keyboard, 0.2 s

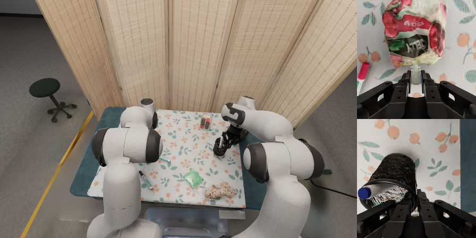R 346 937 571, -17 91 -37, 91 0 -42, 6. L -149 999 677, 1 100 -1, -7 1 100, 16. Camera 1068, 2 77 64, 100 -3 0

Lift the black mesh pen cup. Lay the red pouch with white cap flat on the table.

R> a7 r4 s5 e6 x6 L> d50 s22 e16 x16
